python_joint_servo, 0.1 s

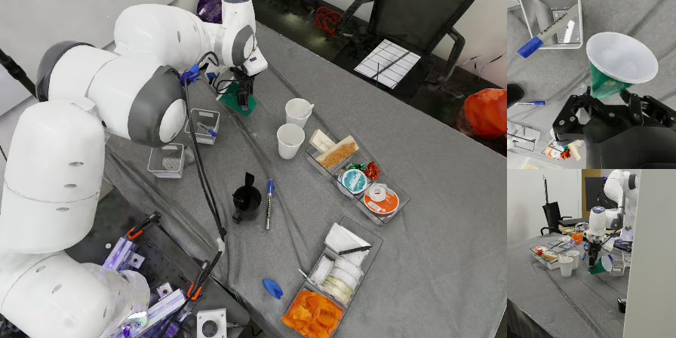R joints 11 46 5 -84 -12 125 83, 684 155 95, -5 -12 -99, 89 45 -10, 68. Camera 182 -291 894, 35 29 -89, 64 -77 0
arm.servo_j([0.184, 0.807, 0.088, -1.461, -0.214, 2.178, 1.448])
arm.gripper.move(0.068)

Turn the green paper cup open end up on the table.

arm.servo_j([0.000, 0.783, 0.195, -1.486, -0.070, 2.090, 1.160])
